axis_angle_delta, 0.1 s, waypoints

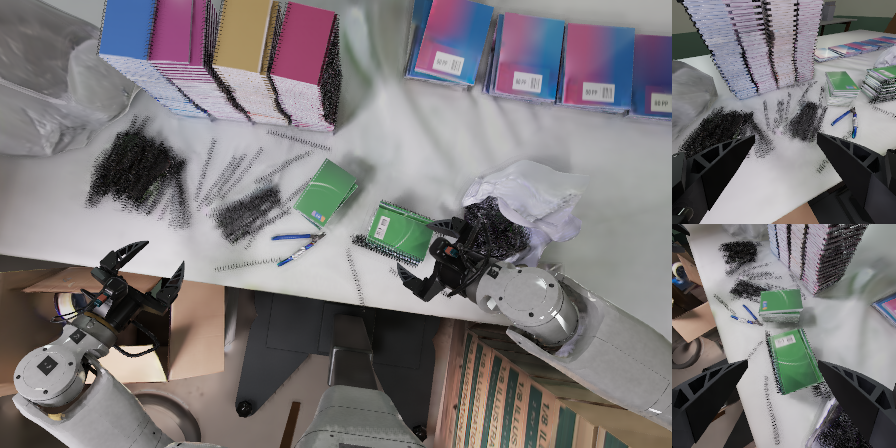R 339 -68 195, 25 52 -82, 87 -49 -6, 89. L 254 424 161, 76 -27 -59, -37 -93 -4, 90. Camera 333 83 931, 4 1 -100, 14 -99 -1

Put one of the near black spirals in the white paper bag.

right position: -5.8 -1.8 -4.0; rotation: -0.73 0.19 0.65 20.4; gripper: 8.9
